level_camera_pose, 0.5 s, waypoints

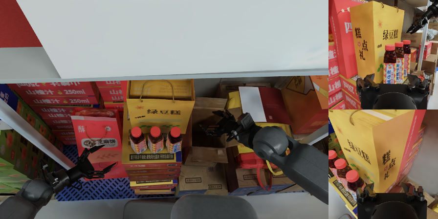R 186 989 438, -48 69 54, 72 -4 69, 75. L -195 1078 320, 79 22 58, 59 0 -81, 89. Camera 1077, 2 90 43, 100 -2 0
R546747359452569554572496569075 L451769330579522558559500419089

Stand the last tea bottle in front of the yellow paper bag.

R552743357452569555573496569089 L451770330579522558559500419089
